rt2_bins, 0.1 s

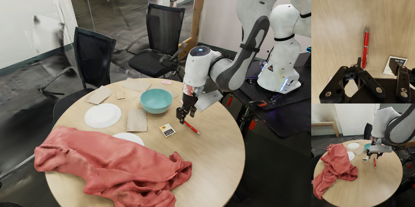R 533 62 66, 1 -1 -100, 93 36 1, 66. Camera 878 616 699, -25 -72 -65, -95 32 0

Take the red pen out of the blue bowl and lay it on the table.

0 128 128 134 128 128 128 35
